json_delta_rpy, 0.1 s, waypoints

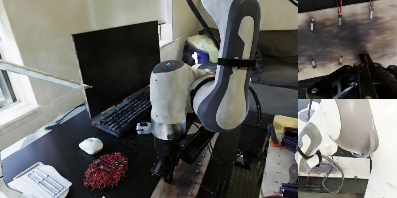R 367 216 19, 0 0 -100, 7 100 0, 4. Camera 158 611 497, 50 -75 -44, -84 -54 -5

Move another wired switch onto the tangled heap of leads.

{"arm": {"position": {"x": 5.9, "y": 0.7, "z": 34.1}, "rotation": {"roll": 0.0, "pitch": 0.1, "yaw": -0.4}, "grip": 0.00}}
